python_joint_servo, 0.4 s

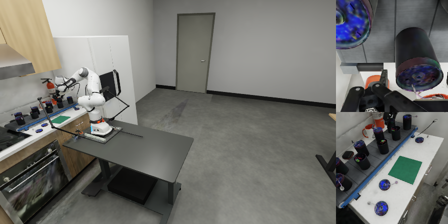R joints 116 -44 -121 -103 -52 146 18, 729 -141 309, 44 1 -90, -1 100 1, 83. Camera -1264 1089 1081, 33 -83 -45, -93 -37 0
arm.servo_j([2.020, -0.765, -2.107, -1.799, -0.912, 2.549, 0.311])
arm.gripper.move(0.083)

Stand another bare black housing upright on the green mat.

arm.servo_j([1.757, -0.575, -1.817, -1.940, -0.741, 2.403, 0.264])
